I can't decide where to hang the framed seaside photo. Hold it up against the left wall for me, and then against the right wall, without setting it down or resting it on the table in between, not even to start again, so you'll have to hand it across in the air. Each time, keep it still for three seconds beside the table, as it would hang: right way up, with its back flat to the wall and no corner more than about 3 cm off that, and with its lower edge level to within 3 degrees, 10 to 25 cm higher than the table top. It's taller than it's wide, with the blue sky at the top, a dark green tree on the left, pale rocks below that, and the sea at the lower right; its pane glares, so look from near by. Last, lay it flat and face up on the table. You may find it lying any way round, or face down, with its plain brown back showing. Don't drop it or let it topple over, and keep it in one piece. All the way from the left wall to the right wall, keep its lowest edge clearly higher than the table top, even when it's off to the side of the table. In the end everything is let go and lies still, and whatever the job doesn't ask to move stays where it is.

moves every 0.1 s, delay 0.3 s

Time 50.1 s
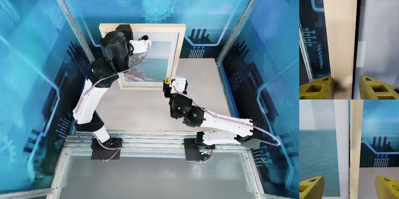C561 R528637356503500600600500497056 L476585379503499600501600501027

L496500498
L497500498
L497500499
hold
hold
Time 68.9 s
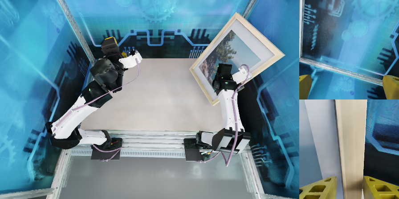C561 R624663363585544530530505405027 L465597369499491600529595508080

R462555489477495527490
R460554487476494527490
R459552486475494527490
R458551486475494527490
R458553485475494526490
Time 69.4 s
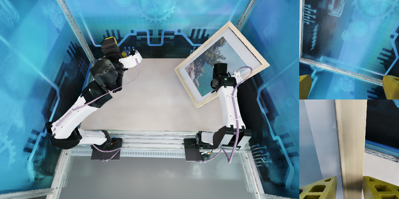C561 R611674364563570533534512407027 L465597369499491600529595508080

R457554483474493526490
R466546482476493519490
R467548481476492518490
R467552480475491518490
R468555479475491518490
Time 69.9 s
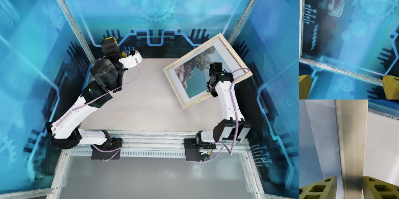C561 R598686365536589527534515407027 L465597369499491600529595508080

R468564477473490517490
R468568477473489516490
R468570478474488516490
R474557477477489513490
R476556476479488512490
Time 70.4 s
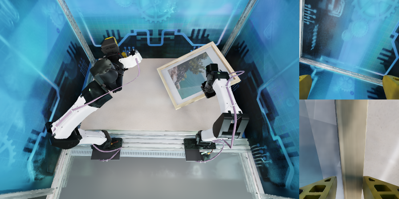C561 R589696366518596521533514407027 L465597369499491600529595508080

R477557475479488512490
R480551474480488510490
R483542471480488508490
R486531468481489506490
R487525468482489506490
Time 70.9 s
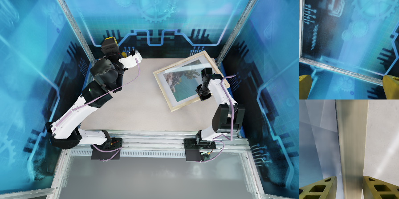C561 R584710369507599515534511407027 L465597369499491600529595508080

R488525467482489505490
R488526465481489505490
R489524466481489504490
R492517471484490503490
R496517477488491502490
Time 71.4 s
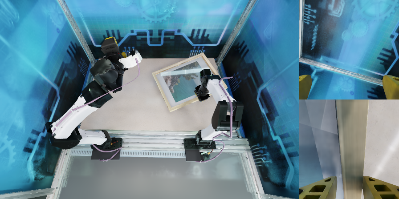C561 R582714369504599513534511407027 L465597369499491600529595508080

R499521483493494501490
R500528488495496501490
R501531493497497500490
R501522499
R502518502
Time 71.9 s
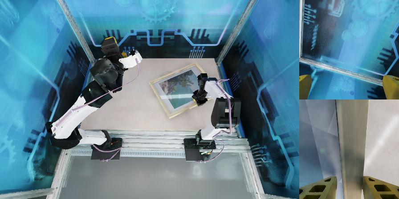C561 R579722362500600500540500408027 L465597369499491600529595508080

R502515502
R502516500
R503515497
R504514494497498498490
R505514493496498498490
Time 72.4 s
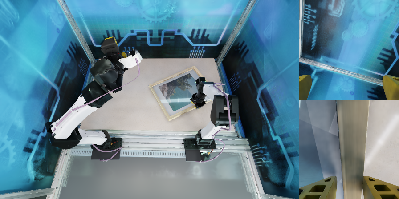C561 R579730362499600500541501409027 L465597369499491600529595508080

R506512491496498497490
R507513491495498496490
R508514491496498496490
R509512492496498495490
R509510492497498495490
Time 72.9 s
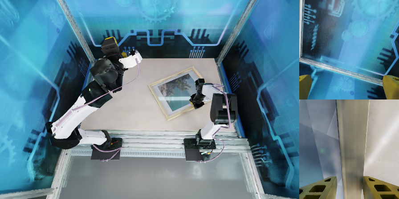C561 R577734363496600502541503409027 L465597369499491600529595508080

R509509492496498495490
R509509492496498495490
R510509492496498495490
R510509492496498495490
R509509492497498495490
R508509492497498495490
R508509492497498495490
R509509492497498495490
R509509492497499495490
R509509492497498495490
R509509492497498495490
R509509492497498495490
R509509492497498495521
R509509492497498495521
R509509492496499495519
R508507484492500495500
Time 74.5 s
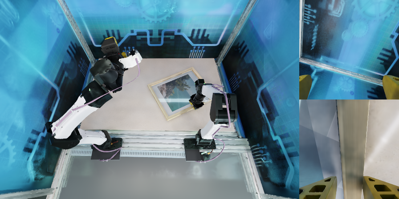C561 R577735363495600501541503409028 L465597369499491600529595509080

R507505482491500496500
R506504482491500497500
R506504482492500497500
R505493482491500497500
R505481482491501497500
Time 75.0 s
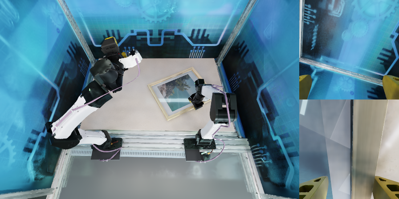C561 R578736366496600507543507410047 L465597369499491600529595509080

R505464482491501497500
R502447487494501499500
R500442493
R499444491
R498462486496501501500
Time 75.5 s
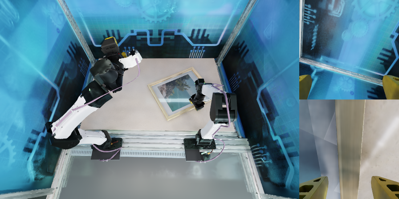C561 R579733363500600500543500410047 L465597369499491600529595509080

R498477485495501501500
R498484487496501501500
R498485491
R498485494
R498485496
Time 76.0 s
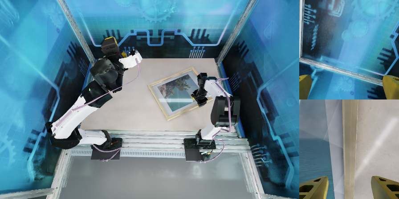C561 R580721363501600499543499410047 L465597369499491600529595509080

R498487497
R498490497
R498496497
R498499499
R498500500
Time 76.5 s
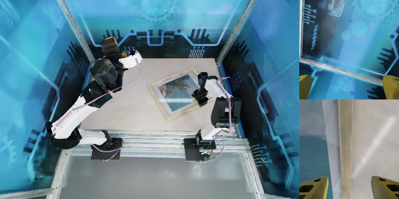C561 R580718362501600498543498410047 L465597369499491600529595509080

R498500501
R498501502
R498501502
R498501502
R499501501
hold
